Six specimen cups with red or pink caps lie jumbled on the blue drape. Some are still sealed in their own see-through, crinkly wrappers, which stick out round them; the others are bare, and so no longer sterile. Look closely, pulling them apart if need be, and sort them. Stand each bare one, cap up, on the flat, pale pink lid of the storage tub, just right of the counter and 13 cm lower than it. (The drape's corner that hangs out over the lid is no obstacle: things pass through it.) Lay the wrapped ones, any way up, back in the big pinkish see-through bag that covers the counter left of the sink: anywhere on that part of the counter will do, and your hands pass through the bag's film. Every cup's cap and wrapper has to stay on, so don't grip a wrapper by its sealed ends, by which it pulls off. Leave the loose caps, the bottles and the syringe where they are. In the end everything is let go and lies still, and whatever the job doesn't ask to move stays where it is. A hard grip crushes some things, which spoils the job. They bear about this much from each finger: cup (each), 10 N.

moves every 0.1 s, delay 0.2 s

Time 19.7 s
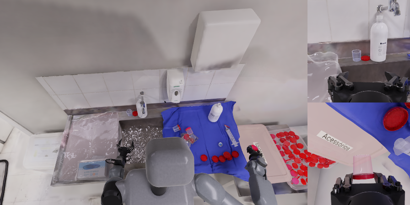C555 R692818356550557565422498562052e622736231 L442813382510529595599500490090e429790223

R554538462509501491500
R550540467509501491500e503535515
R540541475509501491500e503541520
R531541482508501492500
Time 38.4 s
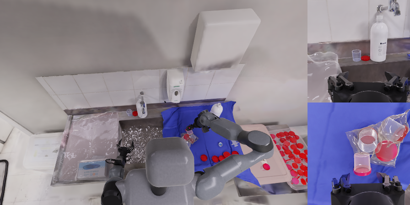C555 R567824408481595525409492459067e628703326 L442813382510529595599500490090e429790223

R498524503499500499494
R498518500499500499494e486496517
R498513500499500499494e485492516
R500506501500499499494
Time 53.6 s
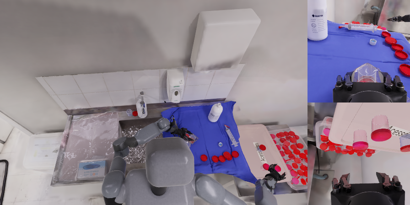C555 R732836329578541546449500586067e628743241 L577827387585551488498479402059e441776347

L502503498500500500494
L502501498499500500494e500493505
L501500498499500500494e499493505
L499501500501501501494
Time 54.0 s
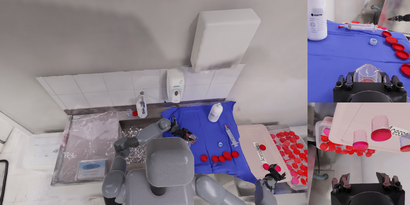C555 R732836329578541546449500586067e628743241 L577828387585551487498478402052e442776348

L500501500501501500494
L500500499500500500494
L500500499499500500495
hold
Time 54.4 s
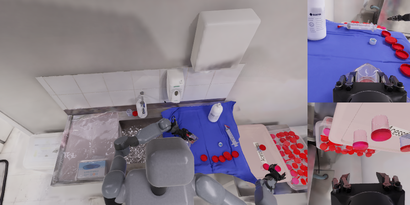C555 R732836329578541546449500586067e628743241 L577828387585552487498479402045e442774349

hold
hold
hold
L504491498
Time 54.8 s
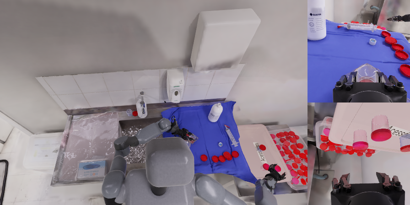C555 R732836329578541546449500586067e628743241 L577828387585551487498479402044e442774349

L509482496501499500500
L512469494502498497500
L512462492503497494500
L495463494504493491500
L480465492505491488500e453509485
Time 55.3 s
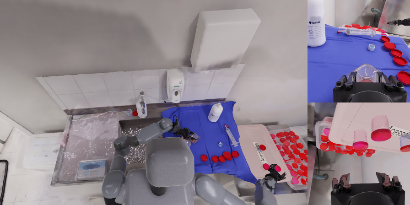C555 R732836329578541546449500586067e628743241 L581818386587549491501481402044e438775347

L457471492506490487500e434511475
L442475490507491487500
L432483492505491489500
L431486494504492490500
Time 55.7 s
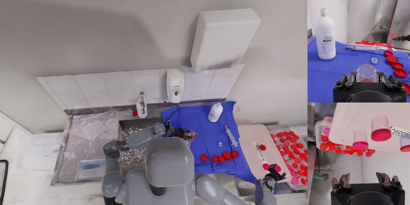C555 R732836329578541546449500586067e628743241 L561807384594532510515490402044e414778335

L431489496504493493500
L429495498503493495500e447494450
L430496500503494497500e453490451
L430500501502494499500
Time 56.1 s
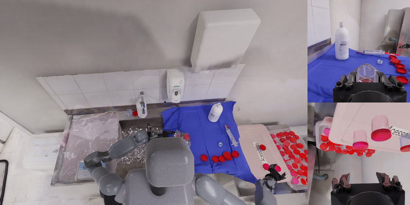C555 R732836329578541546449500586067e628743241 L536804383595523521523493403044e393776319

L430501504502494501500
L430503503501494502500
L429504504501495502500
L430506505501495503500e475473464
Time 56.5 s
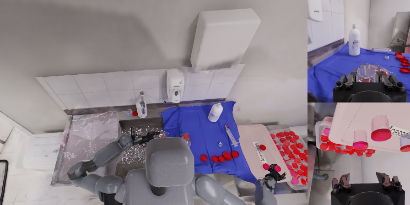C555 R732836329578541546449500586067e628743241 L503805383593523530532495405044e376767299

L428508508501494504500e480474467
L428508509500494504500
L427508510500494504500
L427509511500494504500
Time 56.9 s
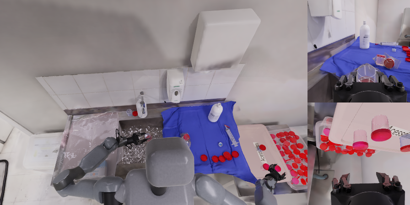C555 R732836329578541546449500586067e628743241 L478807385590527536538497407044e368756288

L427509511499494504500
L427509513499493504500
L426508514500493504500
L426508514499493504500
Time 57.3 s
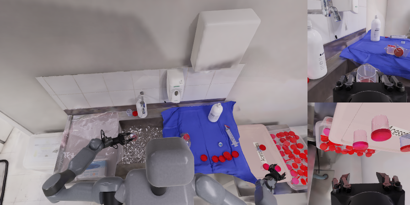C555 R732836329578541546449500586067e628743241 L450810388585531542545498411044e364746281

L427508515499492504500
L429508516499491503500e500500494
L434509515499492503500e501504496
L438509514499492502500
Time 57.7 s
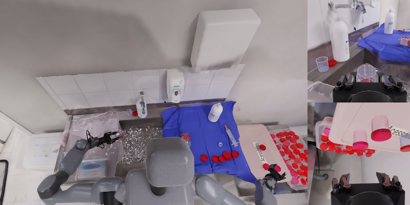C555 R732836329578541546449500586067e628743241 L418814393578536551555499416044e362742279

L445509513499491502500
L450510513499491502500
L462512510500492502500
L471515508500493502500
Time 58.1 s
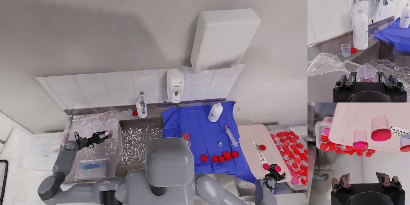C555 R732836329578541546449500586067e628743241 L397818397571539559564499423044e363744279

L484519504499495501500
L491522502499496501500
L497519501
L498516500
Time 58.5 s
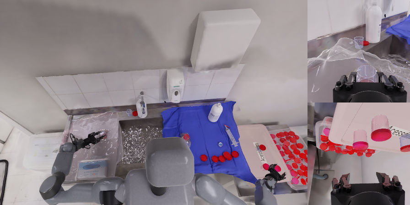C555 R732836329578541546449500586067e628743241 L391826399566541563569500428044e364747280

L499509500
L499504499
hold
hold
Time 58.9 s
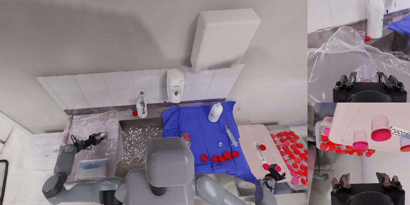C555 R732836329578541546449500586067e628743241 L391829399566541563569500428044e364749280

L500499500500500500525
L500500500500500500525
L500500500500500500518
hold
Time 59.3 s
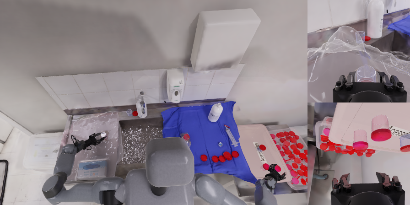C555 R732836329578541546449500586067e628743241 L391829398566541563569500428066e364749280

hold
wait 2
L497489497501501501500
L493479493502501503500
L497471493506505508500
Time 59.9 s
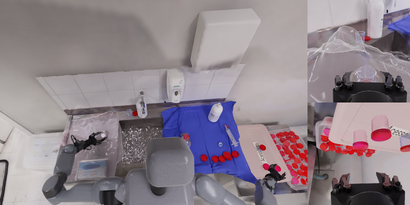C555 R732836329578541546449500586067e628743241 L390827397566541563569501428068e363745279

L507472493508509512500
L528475497511514517500
L543477501514517521500
L561479504515518520495
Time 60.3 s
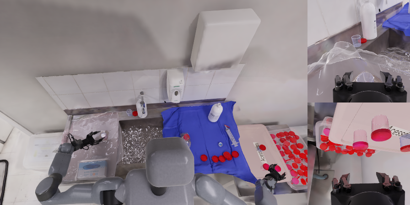C555 R732836329578541546449500586067e628743241 L391819395564548560558520421068e362738276

L568483504515519520495
L572486504514519519494
L573487505514519518500
L576490503513519517500
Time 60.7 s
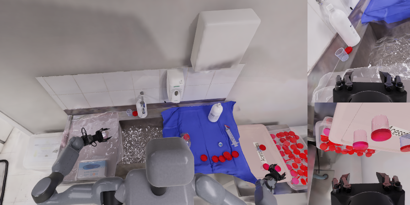C555 R732836329578541546449500586067e628743241 L418814397561559552521552417062e362738277

L576491503512519517500
L575495501512520516500e513543526
L575496501512520515500e518547531
L574500498511519515500
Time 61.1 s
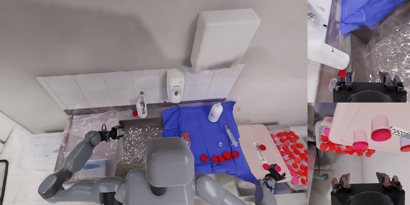C555 R732836329578541546449500586067e628743241 L443813399558566547486565425061e365748285

L574500498512520515500
L574501495512521515500
L573502494511521515500
L572502491512521515500
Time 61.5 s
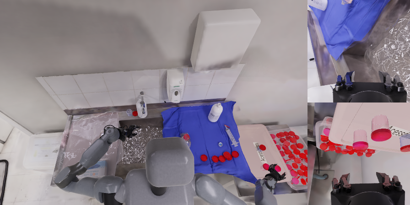C555 R732836329578541546449500586067e628743241 L471815399553573542451568444061e374764300

L570502490513522515500e542525544
L570502486513522515500e544521542
L569501485514522515500
L565499481516523515500
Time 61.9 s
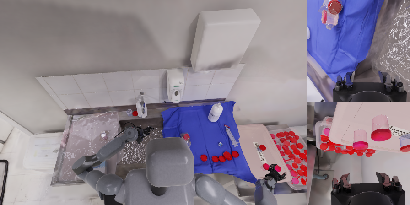C555 R732836329578541546449500586067e628743241 L499817397548578540424560475061e390773319

L562499480517524515500
L559498478517524515500
L557497478518524515500
L552497478520524515500
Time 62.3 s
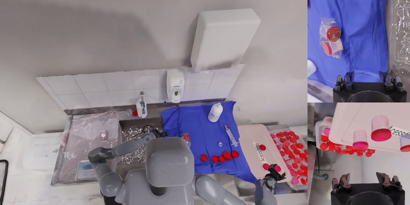C555 R732836329578541546449500586067e628743241 L527816389544578545410538521061e409776336

L549498478521524515500
L542499481520524516500
L537499485521524516500
L527501493520521514500
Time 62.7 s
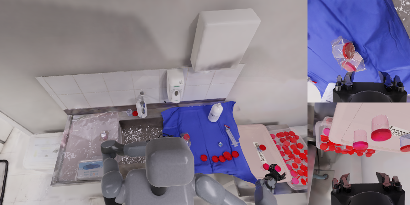C555 R732836329578541546449500586067e628743241 L547815382543574552419507558061e424772346

L521504494518519513500
L513507502514513511500e516473518
L510509505510509508500e514474516
L504505507505504504500
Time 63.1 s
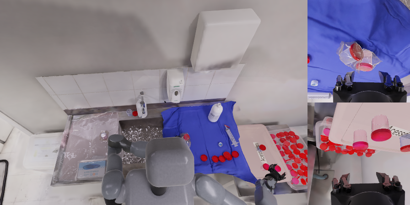C555 R732836329578541546449500586067e628743241 L555816380544569558436479574061e432765353

L500503503
hold
hold
hold
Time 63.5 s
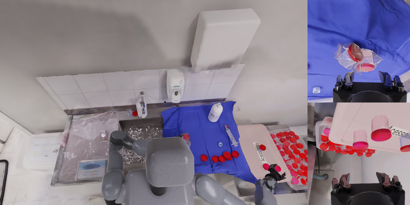C555 R732836329578541546449500586067e628743241 L556818382544568558438476575061e436761355

L505506506
L509512511
L511517515501499500495
L512520516500498500495
L511520514499499500494
L509516513500499500494
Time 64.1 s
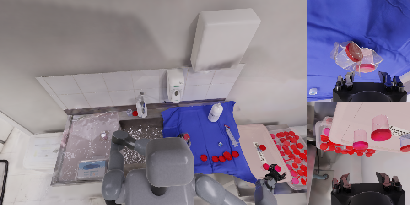C555 R732836329578541546449500586067e628743241 L561824387544568559438476574057e439762356

L505511509500500500494
L504508504500500500494
L501504503500500500494
L501503500
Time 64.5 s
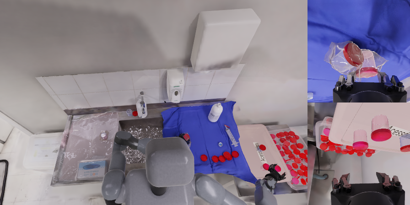C555 R732836329578541546449500586067e628743241 L563827391544567559437476574051e441763355

L500503499
L499502499
L499502499
L500501499500500500507
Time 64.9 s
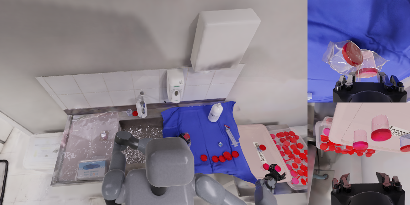C555 R732836329578541546449500586067e628743241 L563827391544567559437476574050e441762356

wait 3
L498491502
L495481504
L490470508501497498500
L486466510501495496500
L471471511501494494500
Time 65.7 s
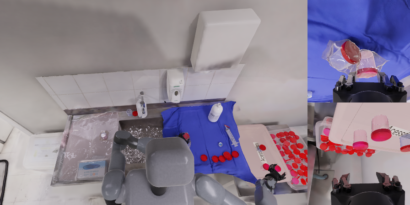C555 R732836329578541546449500586067e628743241 L560821392543567560435477572050e436761355

L457474514501492492500
L441482516501492493500
L435486515501493492500
L428491515501493493500
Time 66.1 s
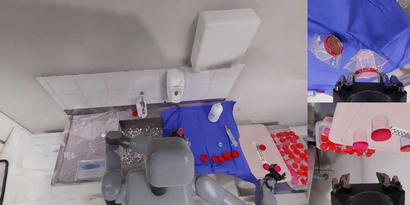C555 R732836329578541546449500586067e628743241 L540813398543562566425483564050e418758351

L429493513500493494500
L430494512500494495500
L429494513501494496500
L428495513501493497500e447487454
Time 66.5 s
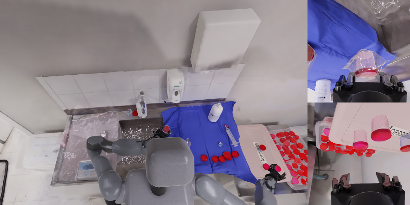C555 R732836329578541546449500586067e628743241 L510811403541558570418490557050e393754337

L429495512501493498500e453488451
L429496511500493498500
L429495510500493498500
L428494511501492499500
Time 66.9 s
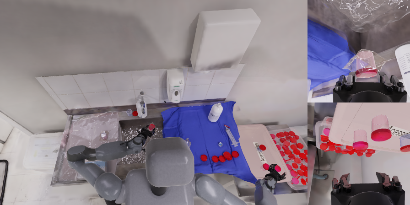C555 R732836329578541546449500586067e628743241 L481810407536557574413492549050e375747318

L428493512502492499500
L428494511501493499500
L425496512501492500500
L425496514501491500500e488488459
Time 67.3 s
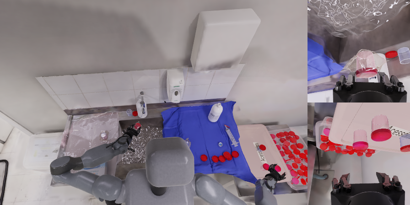C555 R732836329578541546449500586067e628743241 L452809409530556577408494540050e365739299

L425497514501492500500e491490463
L424500514501491500500
L423502514500491500500
L426504514500491500500
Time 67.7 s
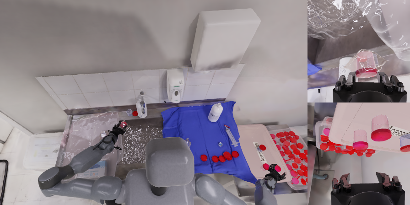C555 R732836329578541546449500586067e628743241 L426809413522555580405494530050e362734287

L425504516501491500500
L431506516501491499500
L433508516501491499500
L443511513500492498500
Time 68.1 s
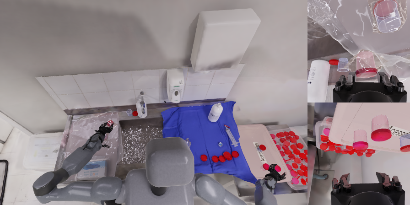C555 R732836329578541546449500586067e628743241 L395811418513555583402496518050e361731281

L448514512500491498500
L463518510501492498500
L474523507500494499500
L486525503499496499500
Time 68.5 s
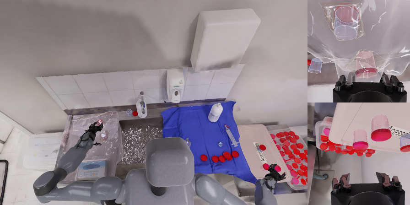C555 R732836329578541546449500586067e628743241 L378816422506554584400499508050e361733282

L492523502500497499500e502514506
L497520500e502513504
L498516500
L498507502
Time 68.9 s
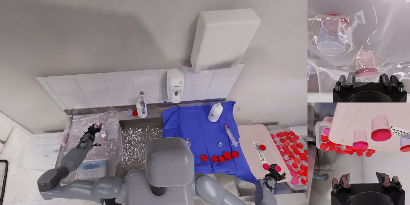C555 R732836329578541546449500586067e628743241 L375827422503554584400501504050e362737286

L499502501
L499500501
hold
hold
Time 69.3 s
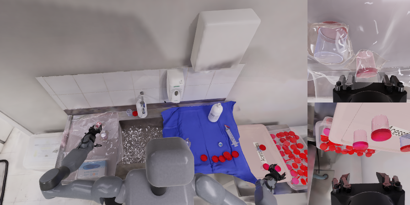C555 R732836329578541546449500586067e628743241 L374828422503554584400500503050e362738286

hold
hold
L500499501500499500519
L500499500500499500519
L501499500500500500514
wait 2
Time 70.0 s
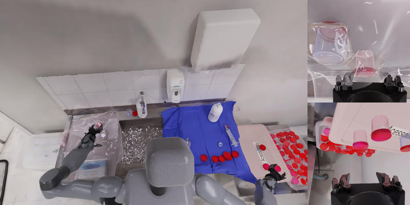C555 R732836329578541546449500586067e628743241 L374828423502554584400500503067e362738286

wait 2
L500489495500501500500
L500478491501502500500
L506468488502506500500
L516468486502511500500
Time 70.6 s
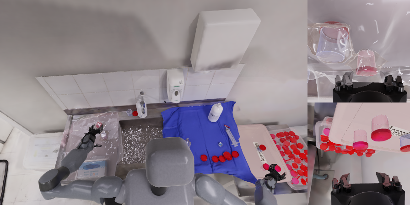C555 R732836329578541546449500586067e628743241 L374824421503554584400500504067e362736283

L535472485503516500500
L550478484504519499500
L566485484504520499500
L570490483503519500500
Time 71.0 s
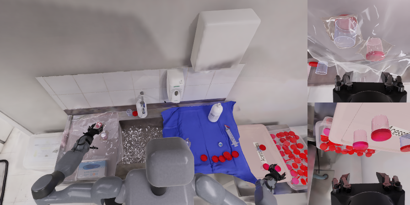C555 R732836329578541546449500586067e628743241 L391813414525550583404499529067e361730277

L575494482502519499500
L574495483502518499500
L573497482501517499500
L573498481501517500500
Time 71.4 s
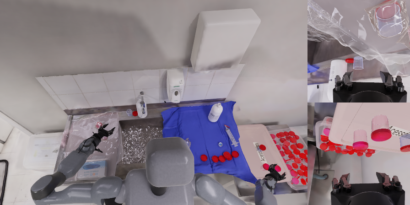C555 R732836329578541546449500586067e628743241 L419810408545548575415498552067e361731278

L572499481500517500500
L573499480500517499500e504520515
L571500480500517500500e505524517
L571502479499517500500
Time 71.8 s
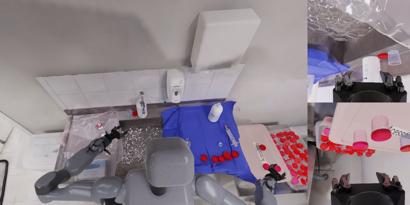C555 R732836329578541546449500586067e628743241 L449810401562548562430497571067e362737285

L570501480499518500500
L570501479500518500500
L569502480500518500500
L570504479500518500500
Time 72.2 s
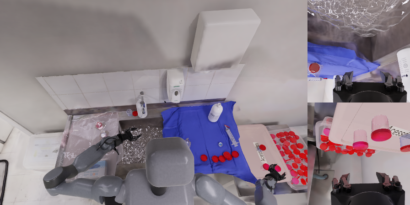C555 R732836329578541546449500586067e628743241 L474811394573549547447498585067e365746294

L569505481501519500500
L568506481501519500500e529532539
L566508483501520501500e535531541
L566508483501521500500
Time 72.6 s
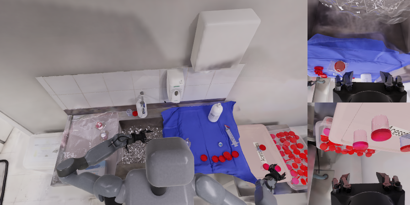C555 R732836329578541546449500586067e628743241 L507813385584549522477497597067e376758312

L555509487501521500500
L545510491501521501500
L531512498501515501500
L524512501501510501500
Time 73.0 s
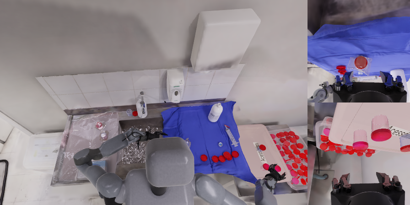C555 R732836329578541546449500586067e628743241 L528816378587549497505496600067e388765326

L510510501501504501500
L503503502
L499501502
hold
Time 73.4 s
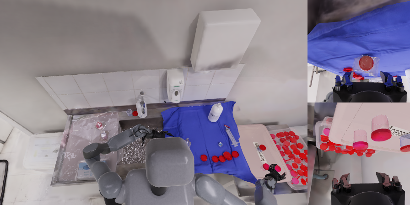C555 R732836329578541546449500586067e628743241 L534819378586549491514495599068e397766334

hold
L509506499499500500500
L518512498497499501500
L530518495494498501500
L536522495492498501500
